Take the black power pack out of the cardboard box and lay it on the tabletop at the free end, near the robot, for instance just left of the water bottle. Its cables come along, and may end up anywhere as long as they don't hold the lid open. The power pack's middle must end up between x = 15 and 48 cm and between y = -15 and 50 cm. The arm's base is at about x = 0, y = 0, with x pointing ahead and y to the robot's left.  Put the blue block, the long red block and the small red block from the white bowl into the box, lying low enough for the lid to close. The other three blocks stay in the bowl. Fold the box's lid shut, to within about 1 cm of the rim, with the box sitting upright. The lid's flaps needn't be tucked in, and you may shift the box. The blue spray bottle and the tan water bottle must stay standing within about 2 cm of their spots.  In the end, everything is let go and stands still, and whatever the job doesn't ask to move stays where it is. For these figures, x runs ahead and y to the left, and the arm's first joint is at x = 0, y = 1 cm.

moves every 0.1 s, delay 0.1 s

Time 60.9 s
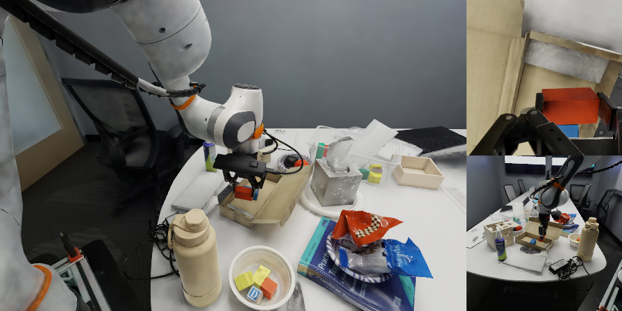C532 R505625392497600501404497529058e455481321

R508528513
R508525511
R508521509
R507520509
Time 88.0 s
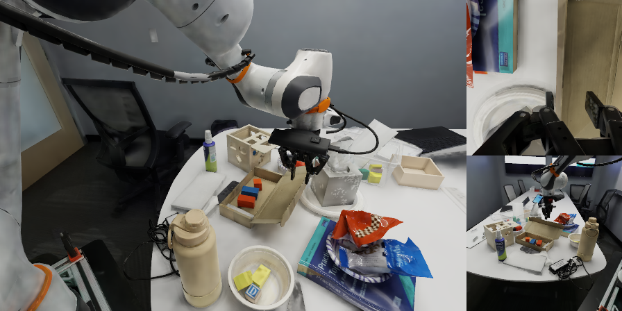C532 R546604382503600498415503552039e460483319

R506518503
R506517503
R506517503
R506517502
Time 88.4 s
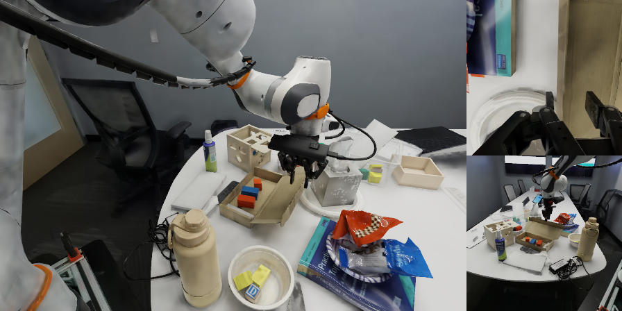C532 R546607382503600498415503552039e461484320

R506517502
R506516502
R506513503
R505511503
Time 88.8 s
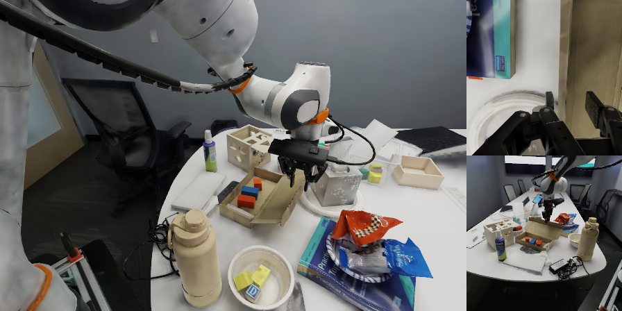C532 R547610382503600498415503552039e462485321

R505508503
R505507503
R505506503
R505506503
R505506503
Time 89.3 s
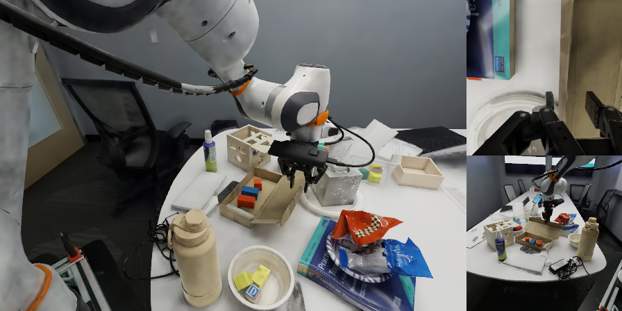C532 R547611382503600498415503552039e463486321

R505505503
R505503503
R504500502
R502499502
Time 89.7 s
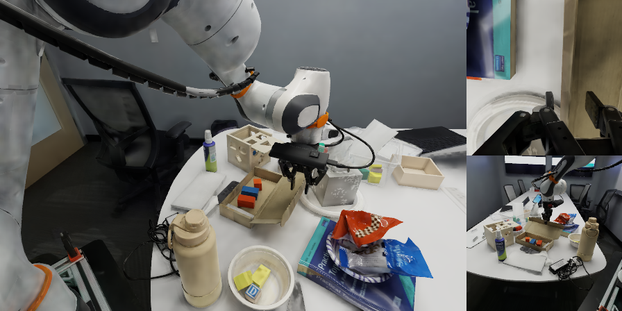C532 R548612383503600498415504552039e464487322

hold
hold
R498499499
R498499498
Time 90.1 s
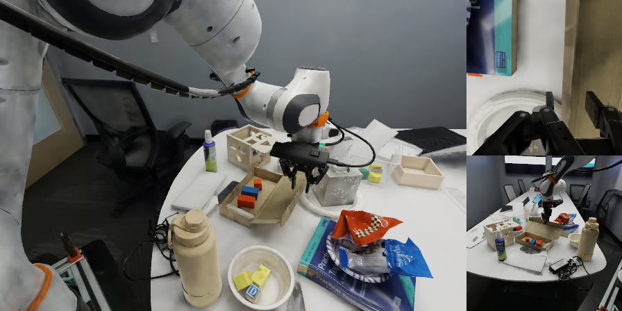C532 R548612383504600498415505552039e464487322

R498499498
R498499498
R498499498
R498499498
R498499498
R498499498499500500462
R498499498499500500462
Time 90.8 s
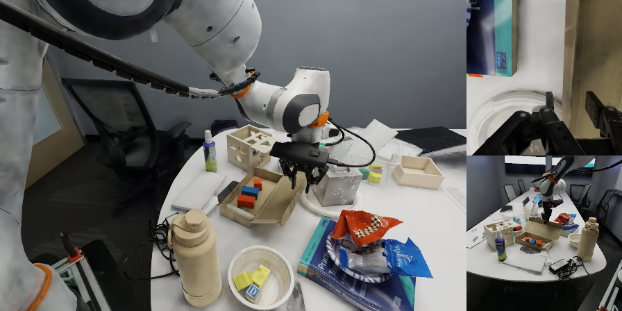C532 R548612383504600497415505552038e464487322

R498499499500500500464
R498499499500500500473
R499499499500500500483
R499499499500500500492
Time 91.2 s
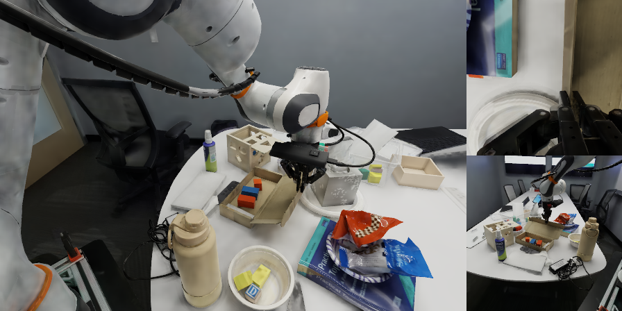C532 R548612383504600497415505552008e464487322

R499499499500500500493
R499499499500500500493
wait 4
R495494502496500494493
R492489504492500487493
R487486508489500482493
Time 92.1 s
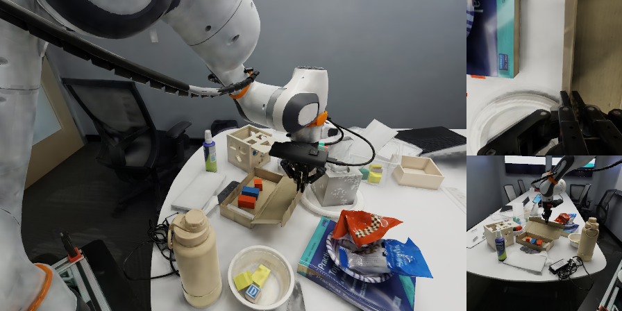C532 R548611382508599492415511552008e461486323

R484484511489499479493
R483485512489499479493
R484488510490499479493
R485490507489500479493
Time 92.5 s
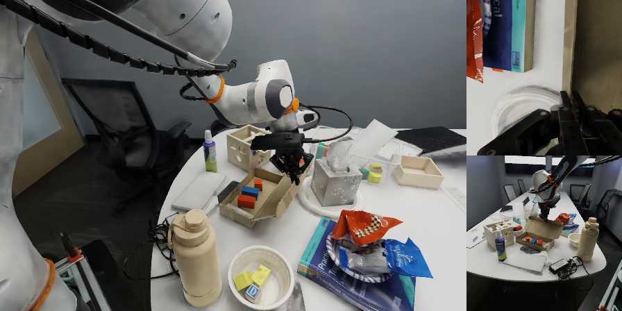C532 R544607385527594480419534549008e454484327

R485491504489502479493
R486492500488503479493
R487492497487504480493
R488493493487505480493
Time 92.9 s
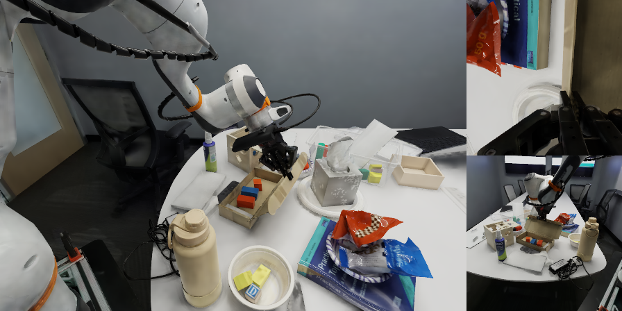C532 R539603386549581466432559544008e447483331

R490495491486506481493
R495500494490504486493
R498504495491504488493
R500506495492504490493
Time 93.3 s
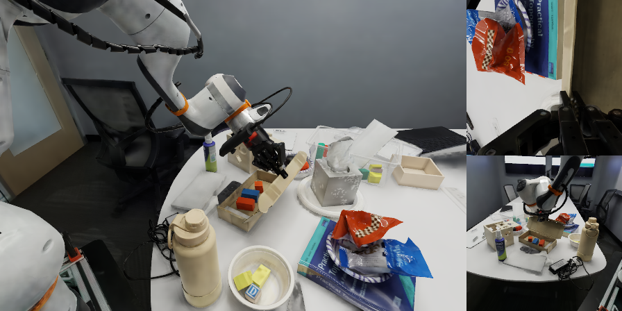C532 R535600383558568456445573540008e442483334

R501506494491504490493
R501506498492503492493
R501506500492503491493
R502506500491503490493
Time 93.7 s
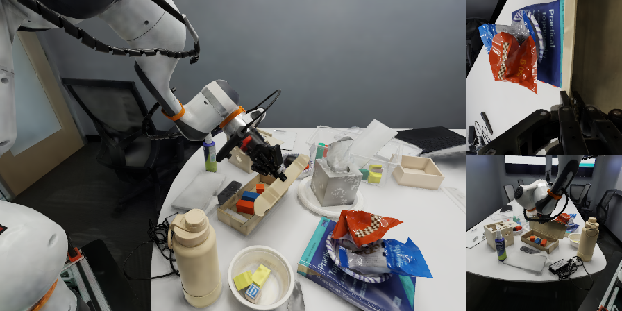C532 R534600379562559448454581537008e441485337

R503507500490503489493
R504508503492502492493
R505509506495501495493
R506508508497500497493
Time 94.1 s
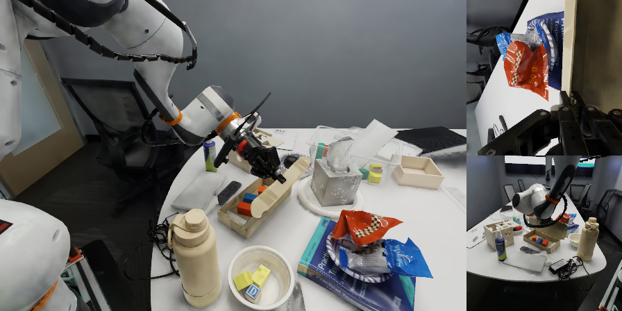C532 R533600377565549442462587532008e440487341

R506506508
R506505508
R505505508
R504506508
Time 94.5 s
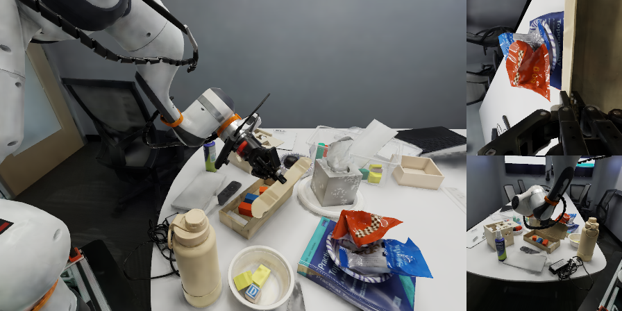C532 R534600377565548441464588531008e440489343

R502505506
R501504504
R500502502
hold
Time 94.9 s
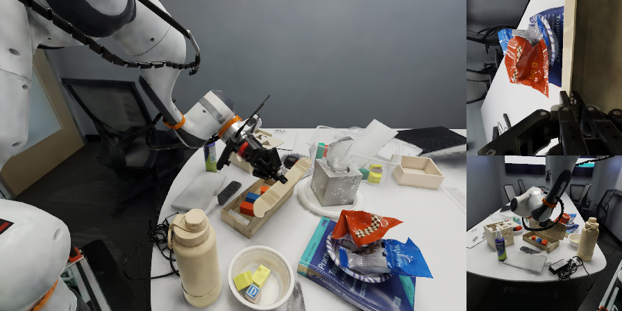C532 R535602379566546441465589530008e440491344

hold
R498499499
R498499499
R498499499
R498499499
R498499499
R498499499
R498499499
R498500498503500505540
R499501498507500508540
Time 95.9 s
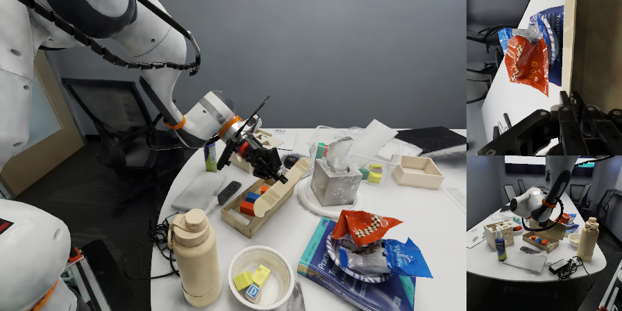C532 R535602379566546441465589530008e440491344

R499504498512500514540
R500508496516500519540
R500511494518500521533
R499512493519500522524
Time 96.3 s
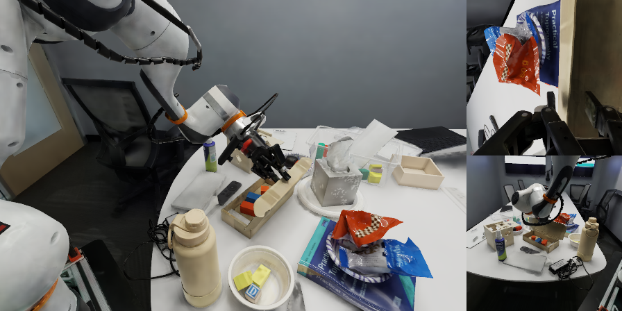C532 R536603380559560446454580539044e442487339

R497513494520499522516
R496514496520499522507
R495514497520499521500
R496514498520500521500
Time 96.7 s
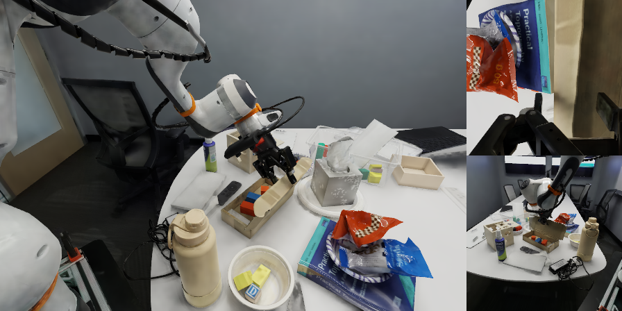C532 R537605379546578457441563551060e446483332

R496513498520500521500
R497513498520499520500
R498512499520499519500
R498512499519499519500
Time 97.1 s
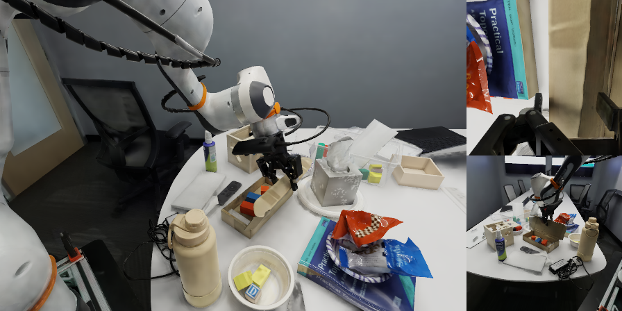C532 R537609378526593475430536561060e450481326

R492503505516500516500
R486494511514500512500
R480486518512500510500
R475482522512500509500
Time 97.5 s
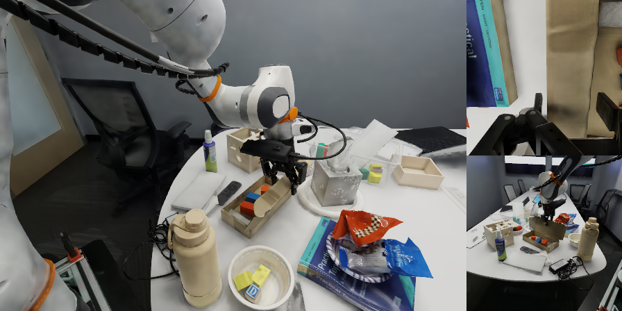C532 R534609381511599488426516565060e452480322

R470482522511500510500
R468483520509500510500
R465490521506500508500
R464498522504501505500
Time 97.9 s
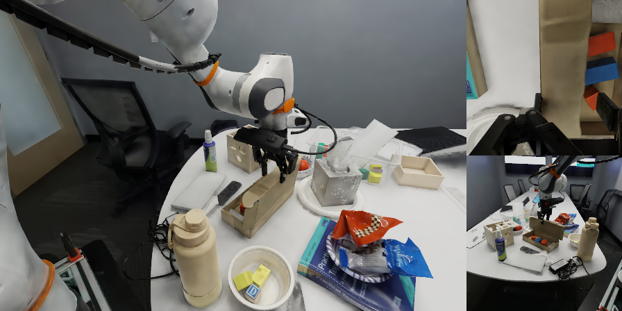C532 R527604389503600497424505565060e451478320

R463509523502501503500
R463518523501502502500
R466526523501503501500
R471533523501504500500
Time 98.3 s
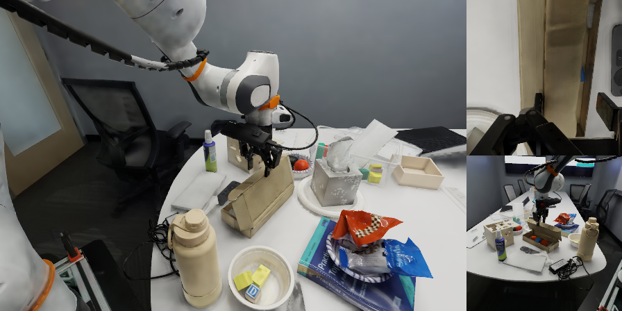C532 R516605396500600498423501563060e449478321

R478542521502504500500
R484546519501504500500
R491539513501504499500
R496536511501504499500
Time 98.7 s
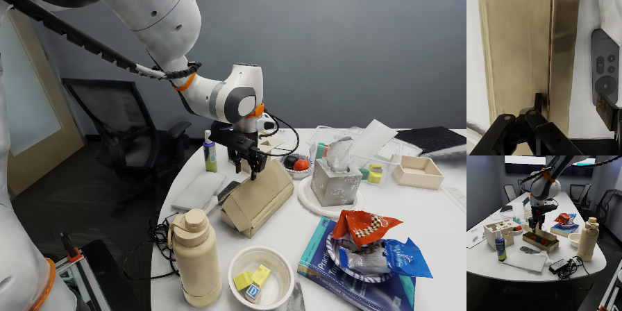C532 R507614402499600498423500563060e449480325

R499532509502504499500
R501527508502503499500
R502525507501503499500
R502524507501503499500
